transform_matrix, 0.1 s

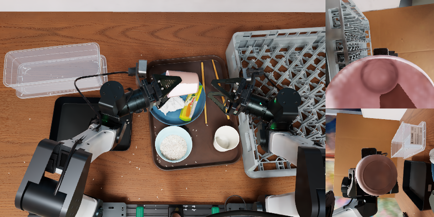R 333 -102 214, 40 92 -2, 6 -5 -100, 91. L 342 8 223, 40 -92 -4, -8 -8 99, 74. Camera 26 39 914, 34 0 -94, 0 -100 0
right matrix: 0.914 0.056 0.402 0.333 -0.400 -0.047 0.915 -0.102 0.070 -0.997 -0.020 0.214; gripper: 0.091
left matrix: 0.913 -0.081 0.400 0.342 0.394 -0.083 -0.915 0.008 0.108 0.993 -0.044 0.223; gripper: 0.074

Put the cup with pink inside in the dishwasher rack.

right matrix: 0.951 -0.022 0.309 0.334 -0.309 -0.001 0.951 -0.067 -0.020 -1.000 -0.008 0.208
left matrix: 0.928 0.050 0.369 0.342 0.370 -0.015 -0.929 -0.002 -0.041 0.999 -0.032 0.200; gripper: 0.033
